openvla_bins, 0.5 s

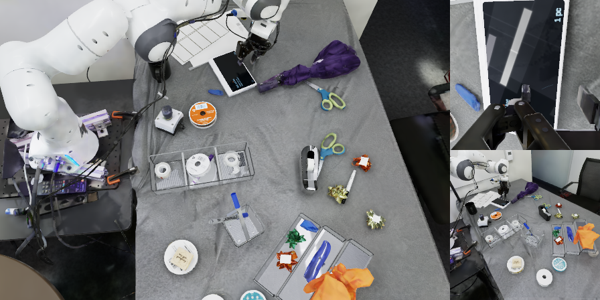R 83 -343 1325, -31 57 76, 85 -20 49, 56. Camera 1071, 0 -45 -89

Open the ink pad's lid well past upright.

128 129 128 128 129 128 162
